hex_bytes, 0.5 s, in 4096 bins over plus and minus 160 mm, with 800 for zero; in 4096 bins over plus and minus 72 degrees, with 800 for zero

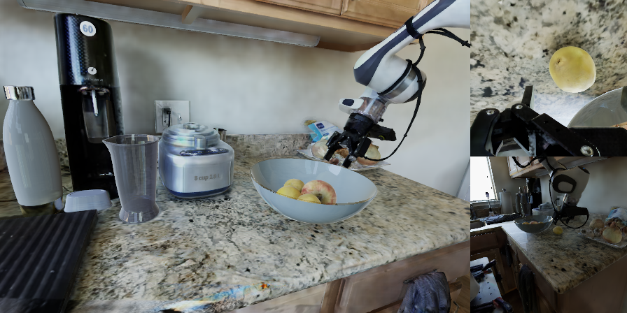R 331 226 699, -46 87 -19, 23 -10 -97, 88. Camera 307, 2 30 95, 100 -6 0

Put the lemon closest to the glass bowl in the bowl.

821810AC48027FA76D000
